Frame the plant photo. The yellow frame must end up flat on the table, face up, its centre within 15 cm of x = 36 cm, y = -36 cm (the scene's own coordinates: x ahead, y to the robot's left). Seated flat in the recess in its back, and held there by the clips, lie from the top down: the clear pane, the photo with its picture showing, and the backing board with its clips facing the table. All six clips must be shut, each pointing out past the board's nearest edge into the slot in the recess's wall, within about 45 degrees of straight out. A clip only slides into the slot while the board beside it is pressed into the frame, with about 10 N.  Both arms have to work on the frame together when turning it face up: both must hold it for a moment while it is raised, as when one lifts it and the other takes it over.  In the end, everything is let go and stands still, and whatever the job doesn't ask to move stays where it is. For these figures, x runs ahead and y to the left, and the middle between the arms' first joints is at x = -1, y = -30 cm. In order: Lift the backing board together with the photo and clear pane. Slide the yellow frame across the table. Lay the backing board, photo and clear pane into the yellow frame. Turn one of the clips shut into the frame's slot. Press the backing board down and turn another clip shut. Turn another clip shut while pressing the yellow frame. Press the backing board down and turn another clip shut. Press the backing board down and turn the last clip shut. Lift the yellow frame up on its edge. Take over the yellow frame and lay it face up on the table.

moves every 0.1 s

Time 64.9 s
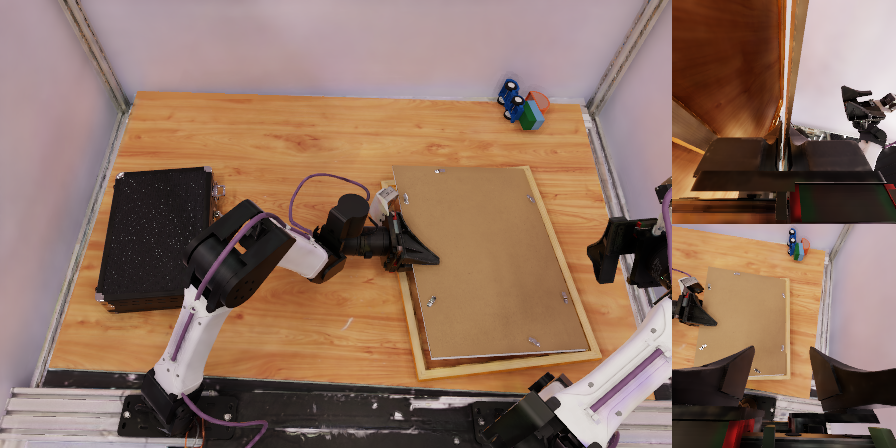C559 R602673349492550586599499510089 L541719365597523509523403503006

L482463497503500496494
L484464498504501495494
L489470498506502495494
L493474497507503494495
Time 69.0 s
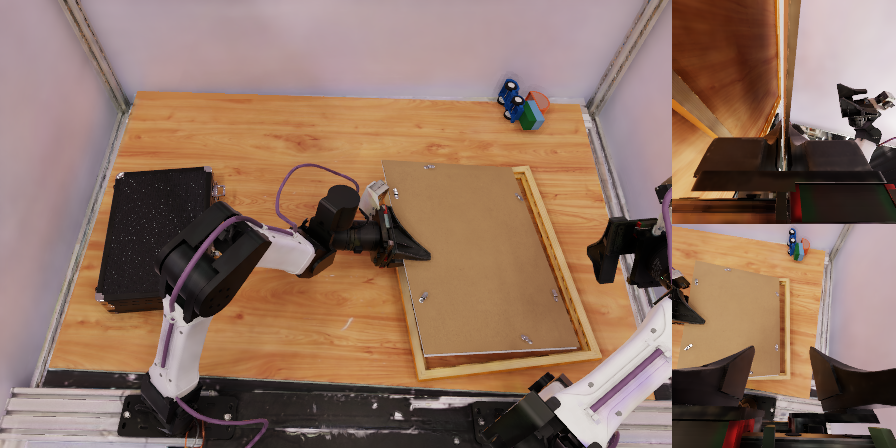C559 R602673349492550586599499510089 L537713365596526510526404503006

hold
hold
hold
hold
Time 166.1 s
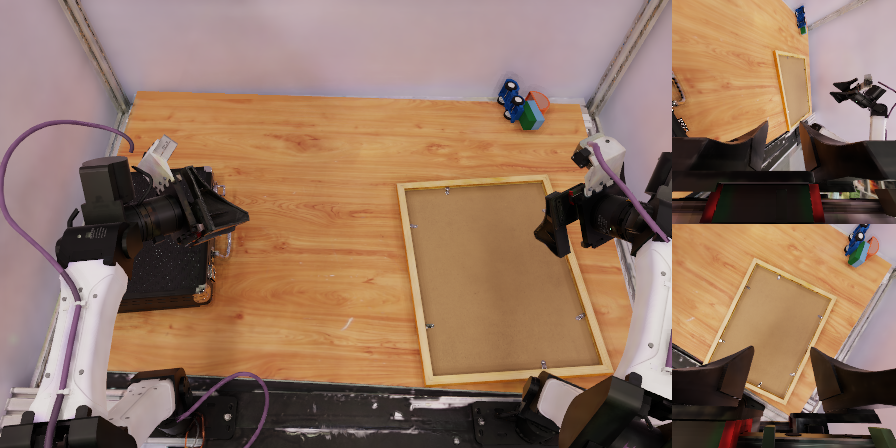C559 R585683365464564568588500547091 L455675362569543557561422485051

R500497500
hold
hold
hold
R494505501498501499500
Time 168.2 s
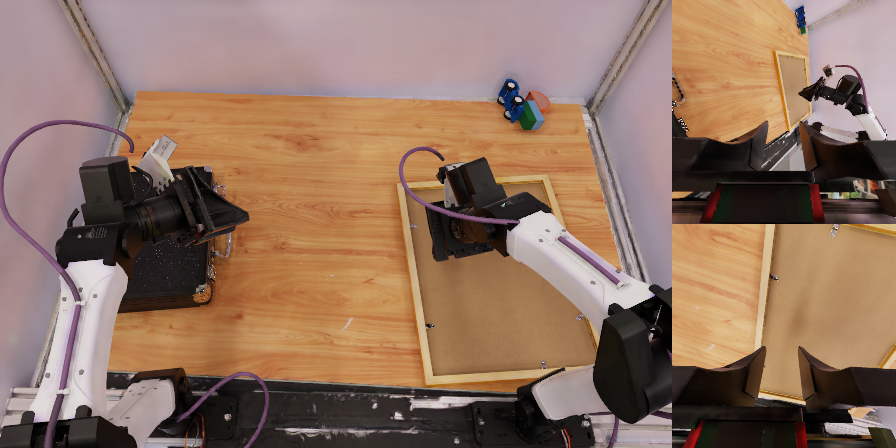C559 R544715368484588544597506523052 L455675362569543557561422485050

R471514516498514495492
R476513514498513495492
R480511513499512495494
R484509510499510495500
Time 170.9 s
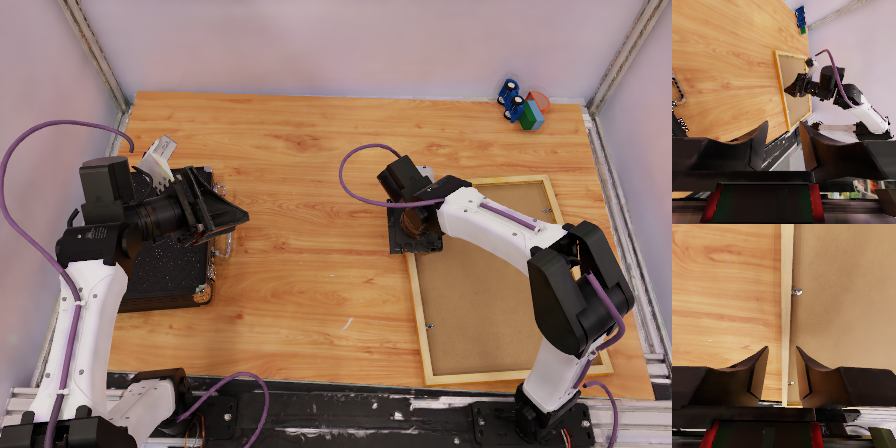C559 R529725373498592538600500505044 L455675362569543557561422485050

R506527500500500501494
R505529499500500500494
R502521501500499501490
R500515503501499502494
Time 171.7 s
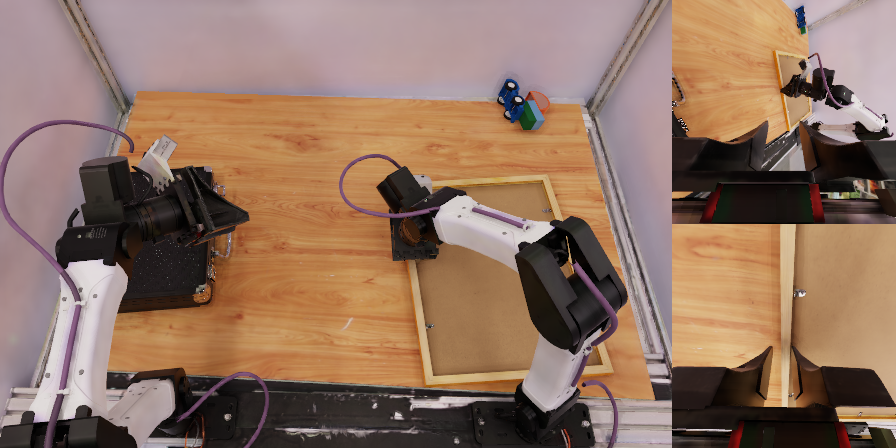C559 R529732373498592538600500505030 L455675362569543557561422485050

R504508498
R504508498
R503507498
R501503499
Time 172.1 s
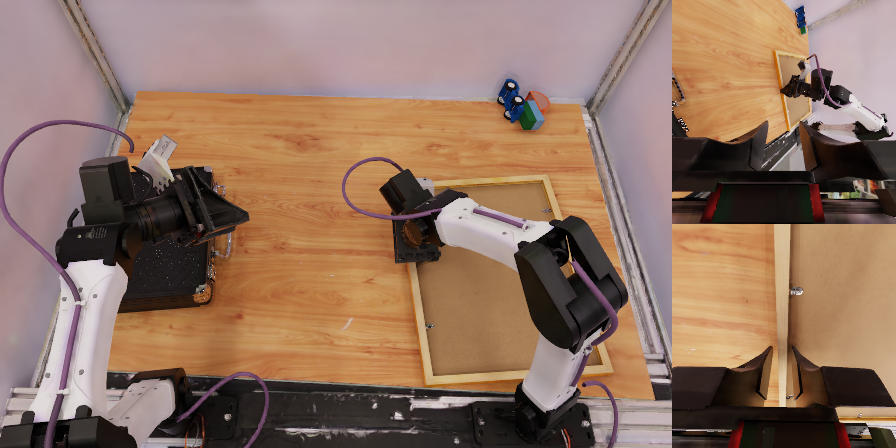C559 R531733372498593538600500505030 L455675362569543557561422485050

hold
hold
hold
R499501500500501500470
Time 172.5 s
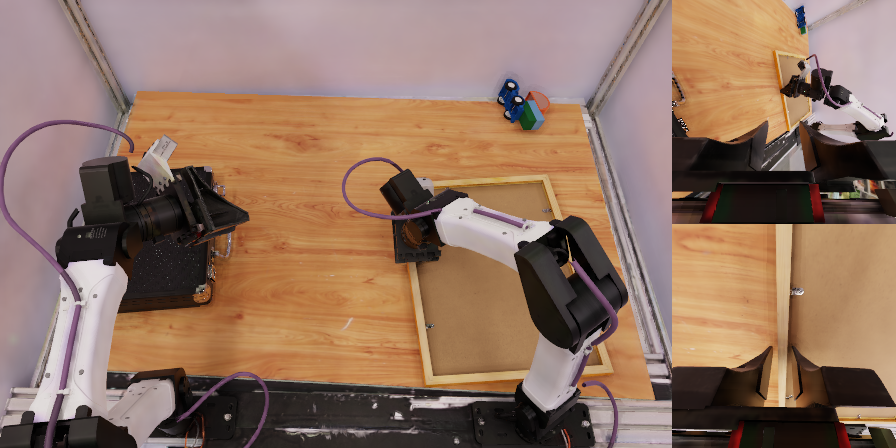C559 R531734372498593538600500506025 L455675362569543557561422485050

R499501500500501500470
R499501499500501500481
R498501499500501501486
R498501499500501501486
R498501499500501501486
R497492500500501504490 L500498501500500498500
R496484500499501506490 L500496502499500497500
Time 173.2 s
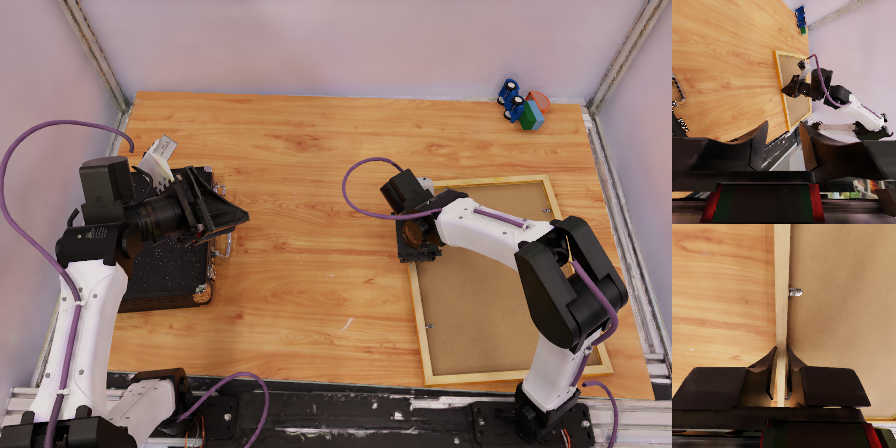C559 R531733373498593538600500506014 L455675362569543557561422485050

R494469501499501511490 L500492504499500495500
R491454501499501516490 L501489505499501494500
R489444501500501518490 L501486506499501493500
R485433502500501521490 L500482507500501492500
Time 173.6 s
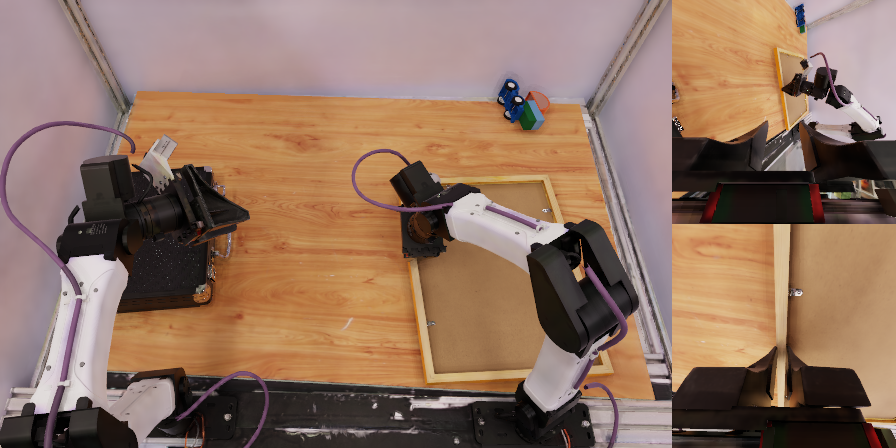C559 R531728373490593536599508506015 L456675363571543556558419489050

R481429502501501523490 L499478508501501492500
R480432502501501522490 L499478507502501492500
R478430502501501523490 L500478507502501492500
R476427502501501524490 L501478506502502492500
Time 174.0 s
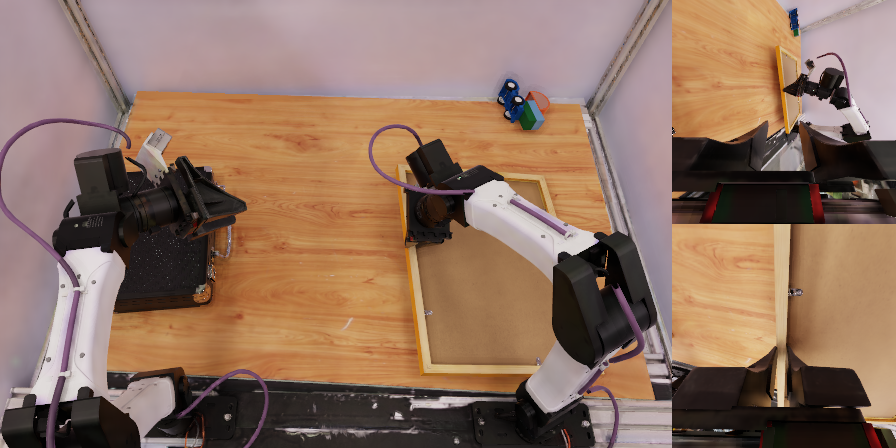C559 R529716374477591535597523504015 L455672364573539556553416490050

R476430502501501524490 L500478506502502492500
R475428500502501525490 L500477507501502492500
R474426499502501526490 L499477507501501491500
R474429499502501525490 L500479506501501492500
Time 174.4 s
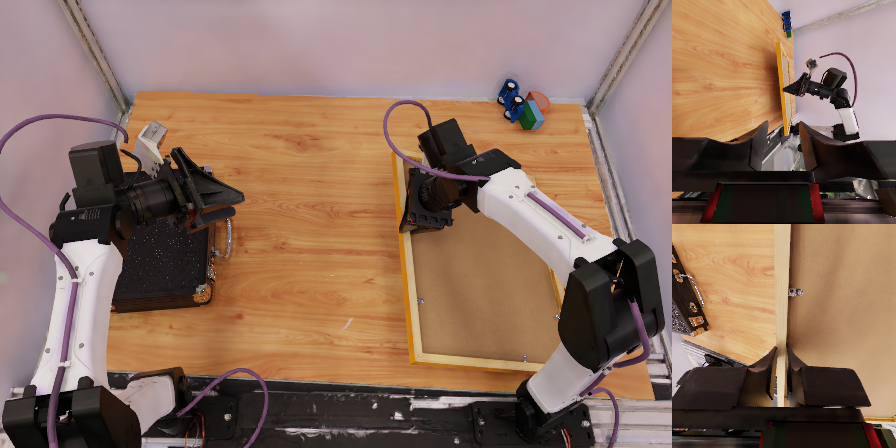C559 R525705375465587534593537502015 L455668366576535555547412491050

R472425500502501527490 L500478507501501491500
R470423500503501528490 L500477507501501491500
R473429499503500526490 L499478507502502492500
R470425498503500528490 L499478507502501492500
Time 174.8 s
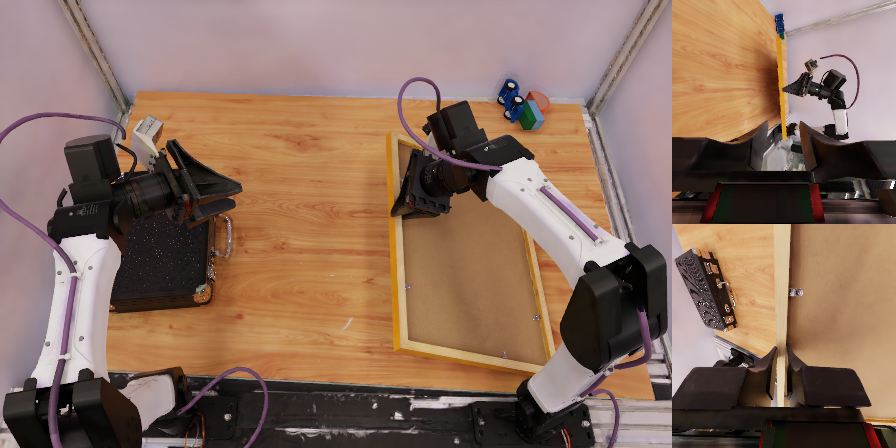C559 R520695377453581535586551499015 L455665368578531555541409493050

R468422498503500530490 L499477507501502491500
R472430498504500526490 L499480505501501493500
R476436497504499523490 L499482504502501495500
R473432498505499526490 L499481504502501494500
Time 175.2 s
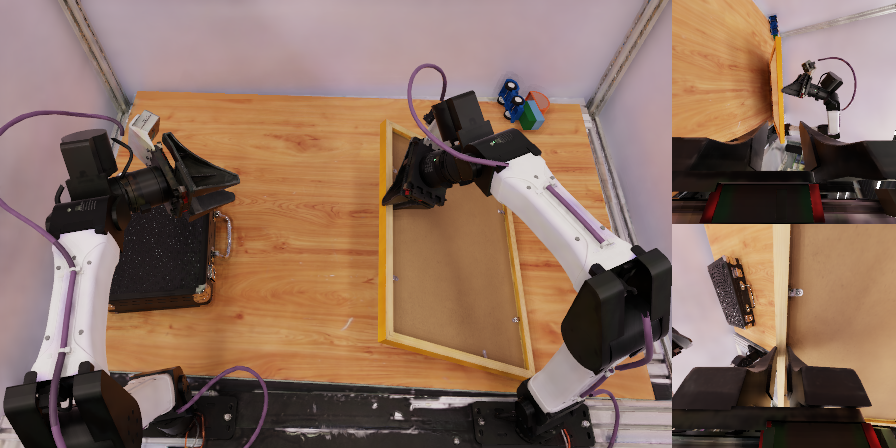C559 R516688378444575535579561496015 L455662369579528555536407494050

R468424500506500530490 L499478506502502492500
R470427500506499528490 L498480506502502493500
R475432499507499524490 L499483504502501495500
R481439497507498520490 L499487502502501497500
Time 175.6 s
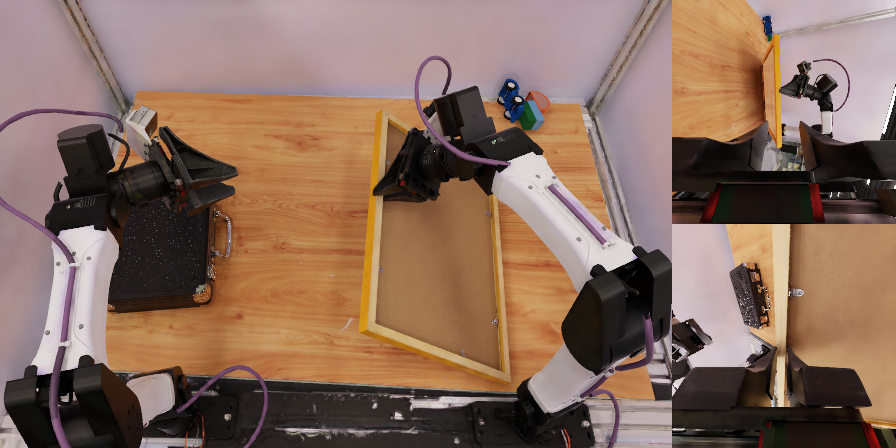C559 R512683379437569536572569493015 L455660371580524554532405495050

R476434498508498524490 L499483503502501496500
R469426500508499529490 L498480505502501494500
R470428499508498528490 L498481505502501494500
R465425498508498531490 L498479506501501493500
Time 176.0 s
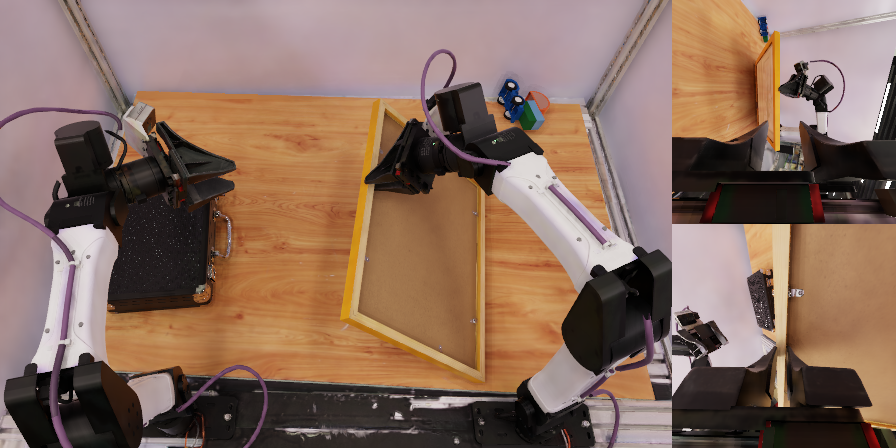C559 R508677382431560539562578491015 L455657372581521554527404496050

R462426496509497532490 L498478506501501492500
R467433494509497528490 L498481505501501493500
R463433493509496530490 L497479506501501493500
R461431495509497532490 L498478507501501492500
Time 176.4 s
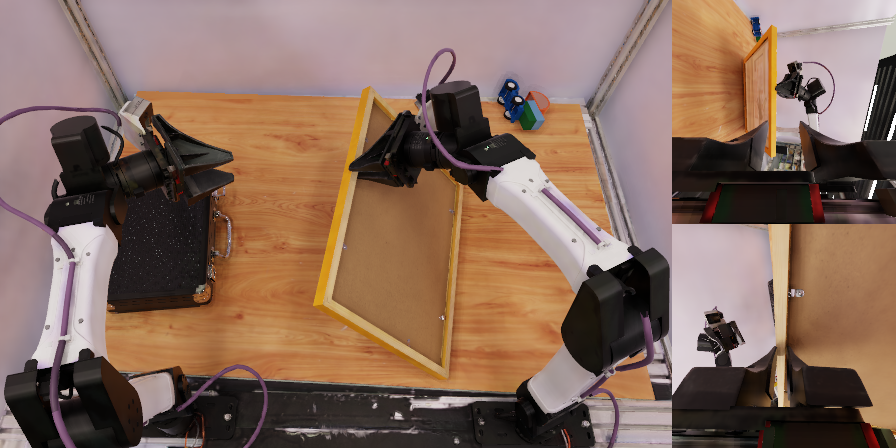C559 R501672385423548542548587490016 L455654373582516554521402497050

R467435494509496528490 L498482506501501494500
R463432494509496530490 L497480506501501493500
R461431496509496532490 L497479506501501492500
R457429499509497533490 L497477507500501491500
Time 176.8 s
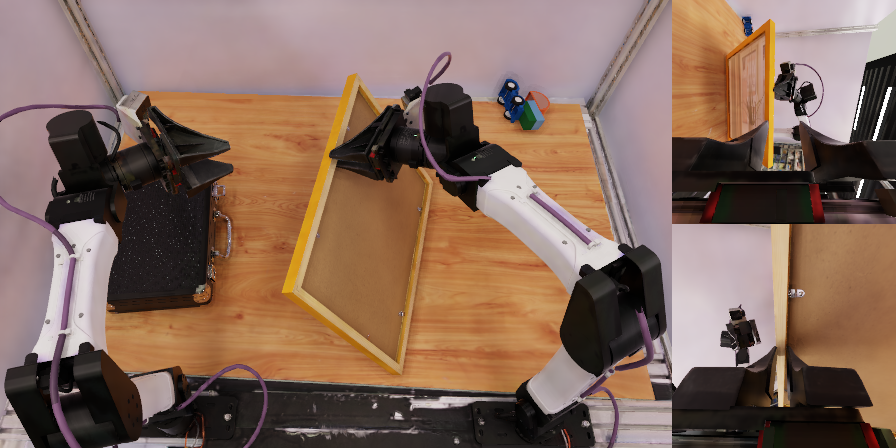C559 R494666385417534544534594492016 L455651375583512554516401498050

R454427501509497534490 L497478508500501491500
R466434499508498528490 L497483506500501493500
R477437498507499523490 L497487504500501495500
R480434498507500520490 L497489504500501496500
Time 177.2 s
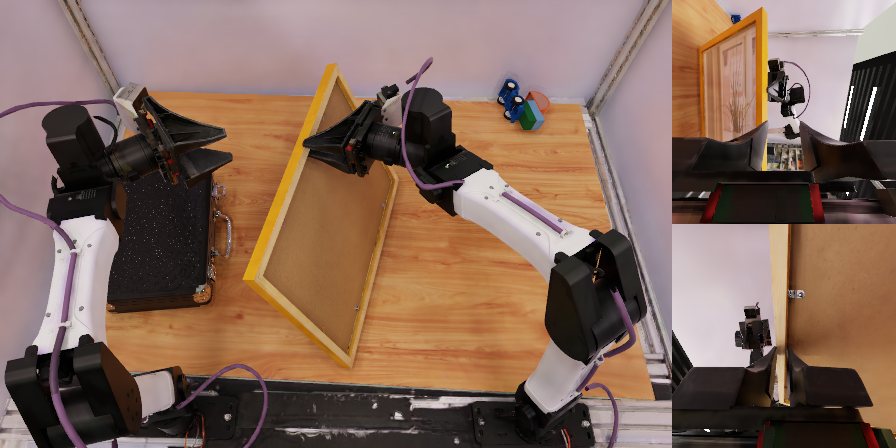C559 R482661388412517544517598494016 L454646377584506553508400499050

R478432499507500518490 L497490504500500496500
R475430499507500517490 L497490505500500496500
R476428497508499517490 L497490504500500496500
R485430495508499516490 L497493503500500497500
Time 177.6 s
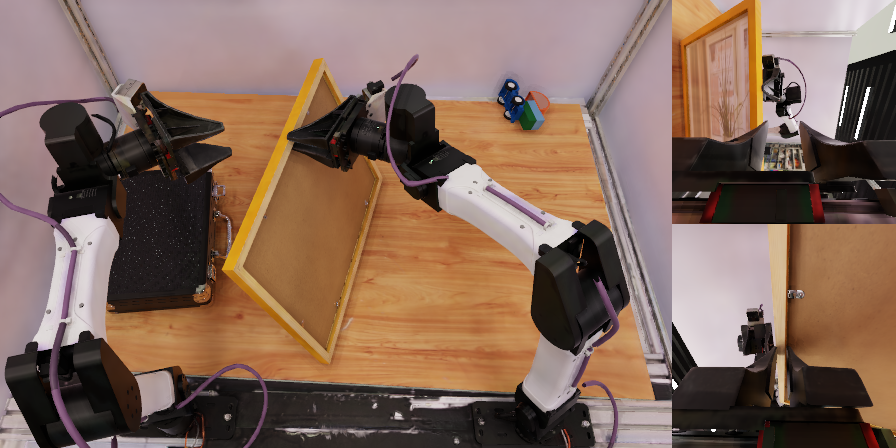C559 R476659389411515544513599493016 L454643377585504553505400500050

R489430495509500516490 L497495503
R493432495509500515490 L497496503
R492432495509500515490 L497497503500499498500
R490432494510500515490 L497497504
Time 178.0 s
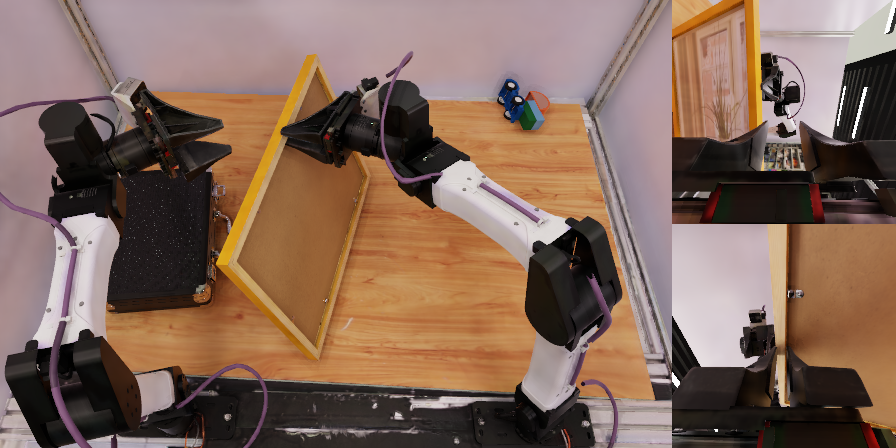C559 R474657391411514544511599492016 L454642378585502553503400500050

R490432493510500514490 L497496504500499498500
R489432493510500514490 L497498504
R490432493509500514490 L496499504499499498500
R492432493509500514490 L496499504
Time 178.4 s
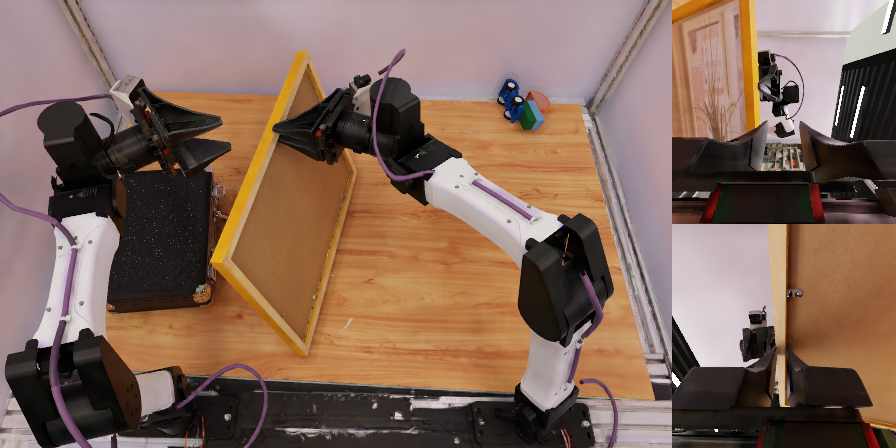C559 R471656391411513544511599493016 L454641378585501553502400499050

R495434493509500514490 L497500504
R498435492509500513490 L497501503
R499436491509500513490 L497501503
R499436491509500513490 L497502503
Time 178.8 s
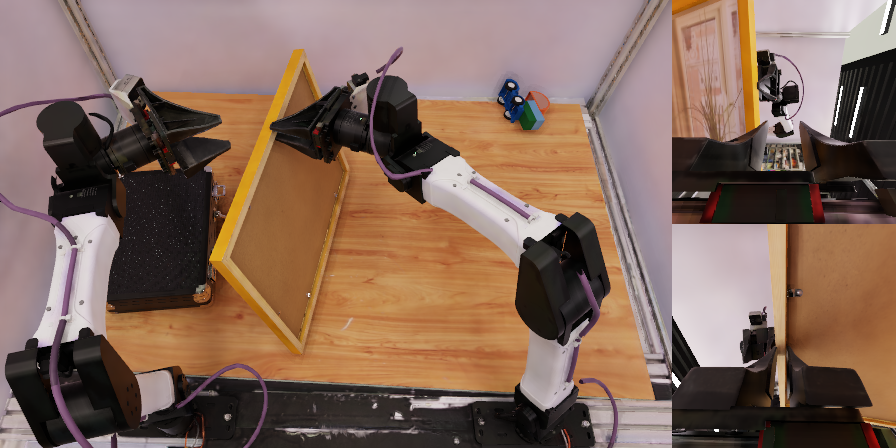C559 R470656392411513544511599492015 L454641378585501553501400500050

R499436491510500514490 L497502503
R500438491510500513490 L498502502
R501446492510499512490
R504456494509500509490
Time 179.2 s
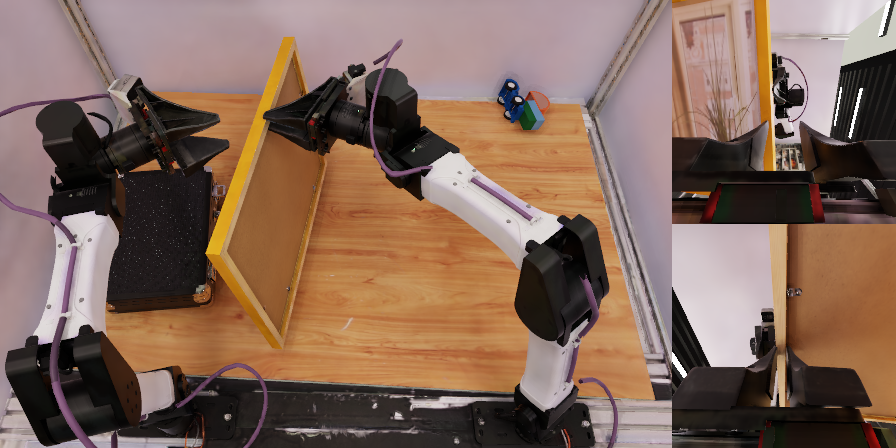C559 R468648391411508544506600494015 L453641379584501554501400500050

R505467496508500507490
R506477496506500505490
R505483496505500503490
R505488497503500502490
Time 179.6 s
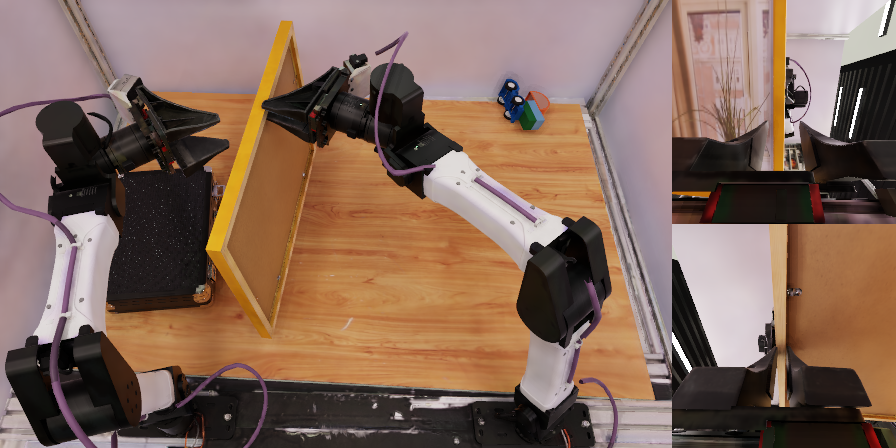C559 R469641390410500544500600499015 L453641379584501553501400500050

R504493498
R502499500
R501504502
R500506503
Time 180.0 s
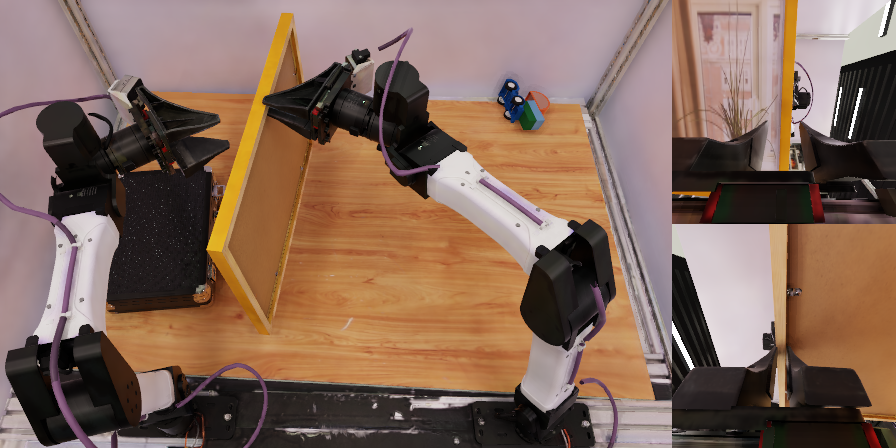C559 R469638389410498544498600501015 L453641379584501553501400500050

R500507503
R499507502
R499506502 L509497499500502500500
R499506502 L516495499500503500500
R499506502 L521493498500504499500
R498506501 L521493499500502499493
R498506502 L518493501500500500493
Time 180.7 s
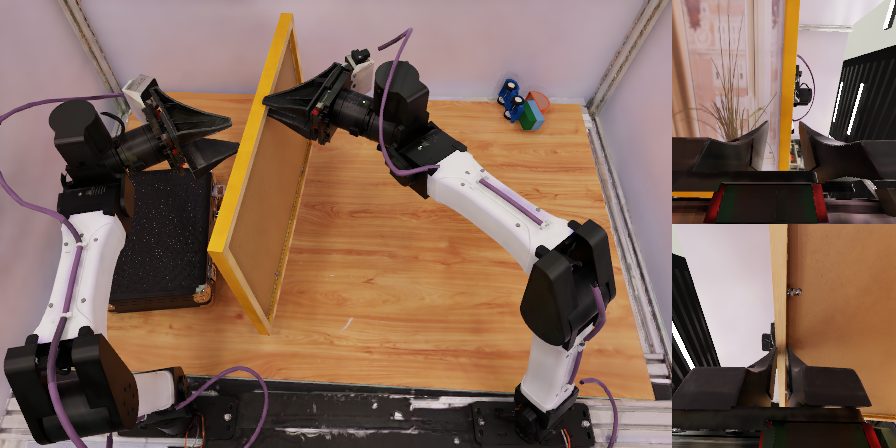C559 R469638389410498544498600501015 L458641377587501549500400501046

R499506502 L514494503501498500495
R499506502 L512494502
R499506502 L511493502
R498506501 L511493501
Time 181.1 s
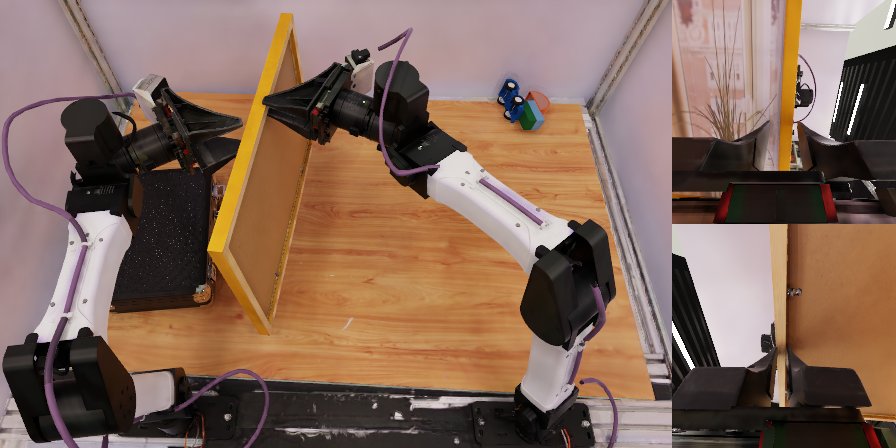C559 R469638389410498544498600501015 L462641378587501549500400501044

R499506502 L510493500
R499506502 L508493500501498500494
R499505502 L507493499501498500494
R499505501 L506493498501498500494
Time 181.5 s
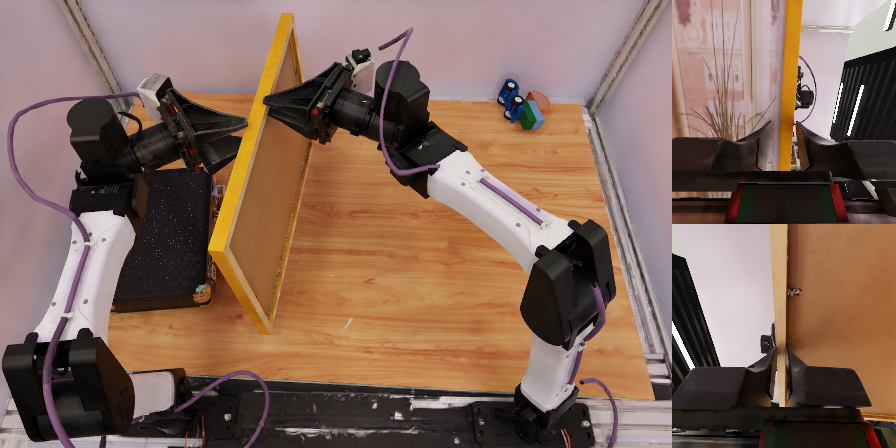C559 R470638389410498544499600501015 L463641378587501550500400501038

R499505501 L506493497
R499505501 L505493497
R499505501 L505493496
R499504501 L505493496
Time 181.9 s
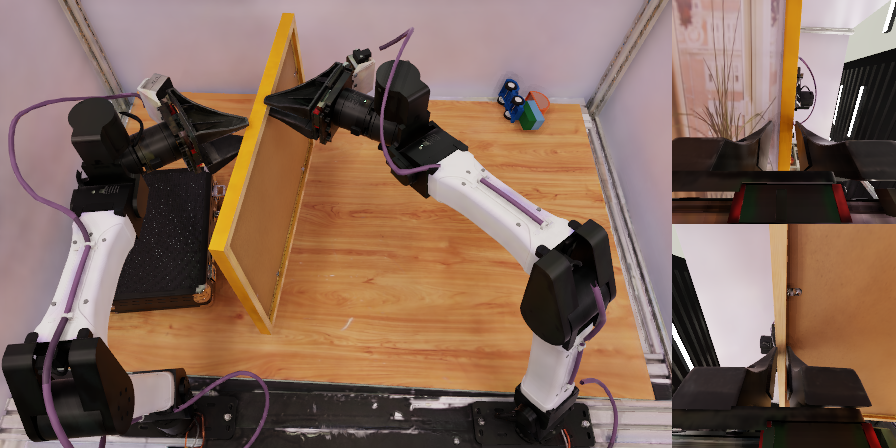C559 R470639389410498544499600501015 L463641379586501551500400502037

R499504501 L505493496
R498504501 L505493496
R498504500 L504494496
R498503500 L504495496
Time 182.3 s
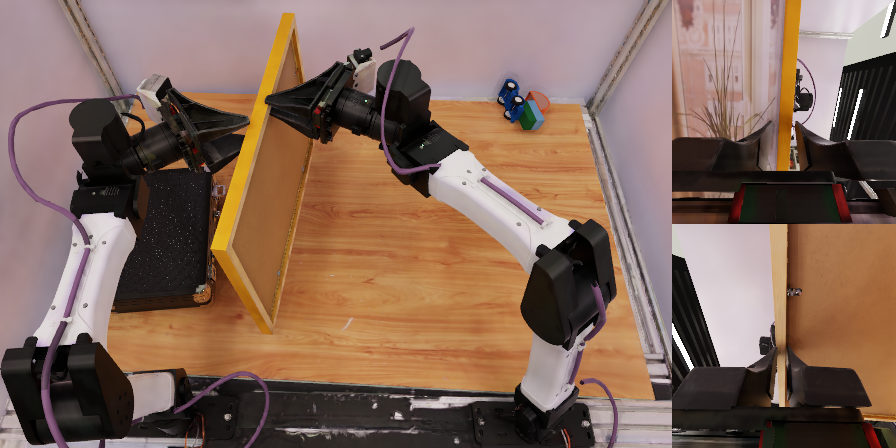C559 R470639390410499544499600501015 L464641379585501553500400502037

R497503499 L503495496502502500500
R497503499 L503495496502502500500
R498503500 L503495496502502500462
R498503500 L502496497502502500462
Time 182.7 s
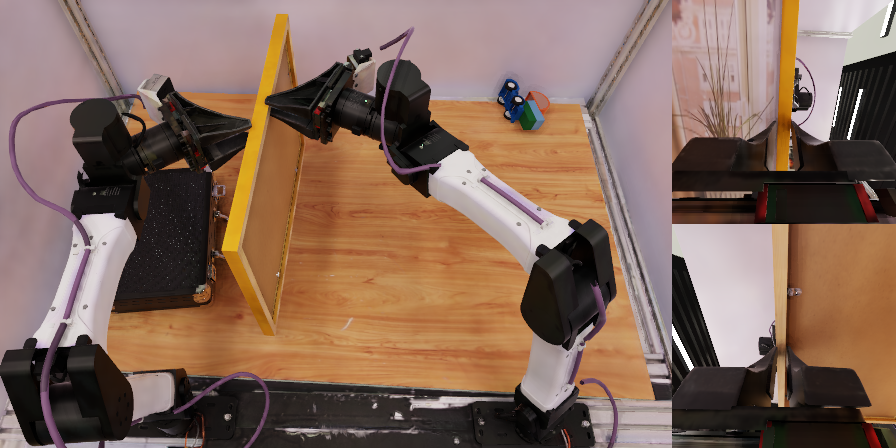C559 R470639389410499544499600501015 L464641379585501553500400502024

R498503500 L501497497502502500476
R498501499 L501497497502502500479
R498501499 L501497497501502500479
R498501500 L501497497501502500479
R498501500 L501497497
R498501500 L501497498
R498501500 L501497498
R498501500 L501497498
R498501500 L501497498
R498501500 L501497498
R498501500 L501497498
L501497498
L499497498
R498501500 L497498498
R498501500500500500523 L497498498
R498501500500500500523 L497498498
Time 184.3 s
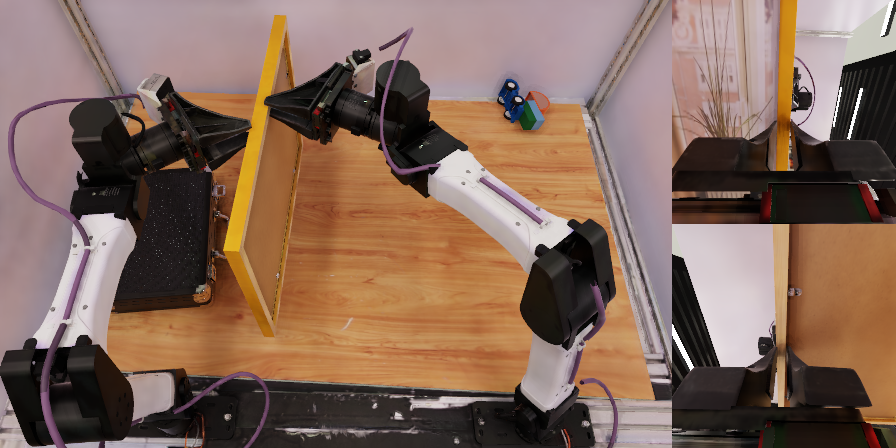C559 R470638389410497544498600502025 L464641378585501552500400502021

R499501500500501500521 L498498498
R500509501498501497500 L497497500
R501510502498501497500 L497497502
R501509502498501497500 L497497501
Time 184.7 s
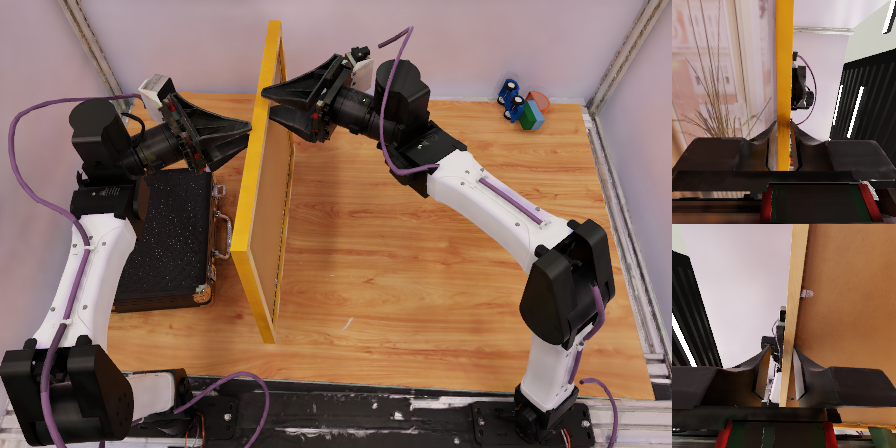C559 R469637389410496543497600503037 L464641378586501551500400502021

R501509502498501497500 L497497501
R502509502498501497504 L497497501
R503509502498501497500 L498497502
R511509501498501497500 L498497502
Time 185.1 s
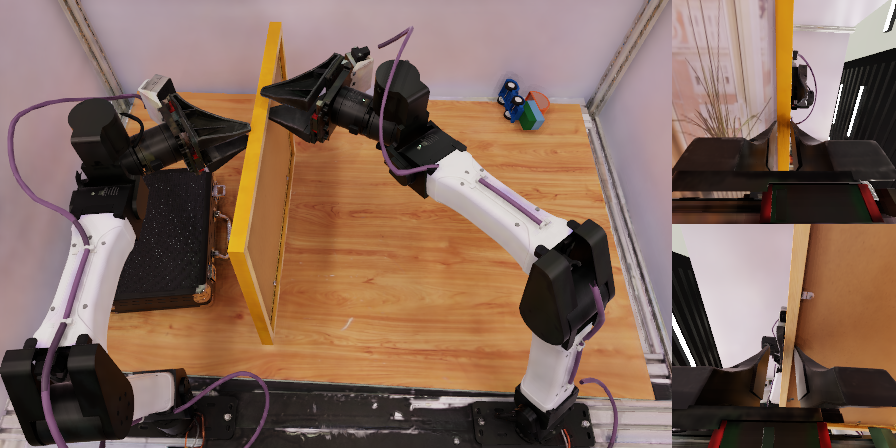C559 R469637389410496544497600503040 L464641377587501550500400502021

R519509500498500497500 L498497503
R528509499498500497500 L495505503502498501490
R535507498 L492514504502497501490
R546501496500500498505 L493526507502495502490
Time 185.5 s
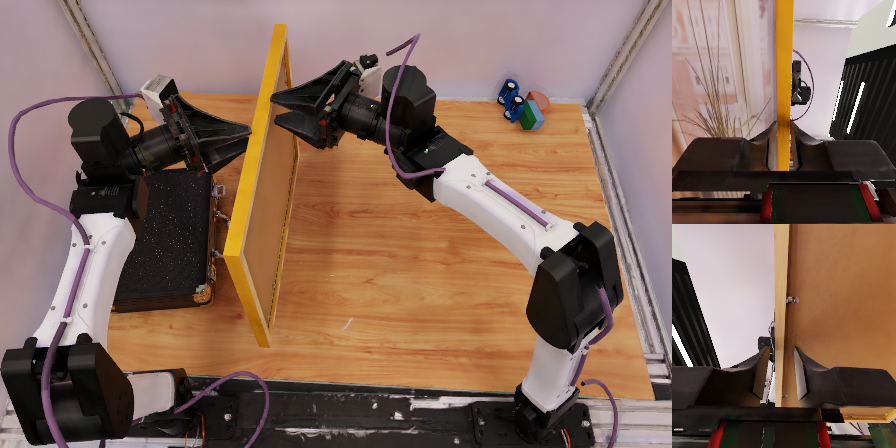C559 R472641389411499545499600500040 L464641376588501547500400502021

R553497493501499499505 L495538509502493504490
R555496489502499499500 L496548510501492506490
R554499486502501496500 L507541509501492509490
R552504483501503493500 L518530509502492512490
